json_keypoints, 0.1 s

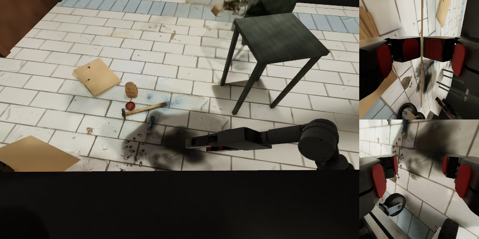R 427 -95 191, 21 61 -76, 8 -79 -61, 106. L 312 670 221, 74 -32 -59, 53 -27 80, 1. Base. Camera 136 -2 929, 50 0 -86, -1 -100 0
{"right": {"points": [401.6, -168.3, 282.3, 421.9, -45.3, 229.3, 431.7, -144.6, 152.3]}, "left": {"points": [223.3, 708.6, 292.5, 317.3, 666.8, 229.7, 306.1, 672.6, 212.6]}, "base": [0.0, 0.0, 0.000]}

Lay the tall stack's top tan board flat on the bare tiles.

{"left": {"points": [222.9, 708.4, 292.2, 316.7, 667.0, 229.1, 306.2, 672.4, 213.0]}, "base": [8.6, -1.1, -0.020]}
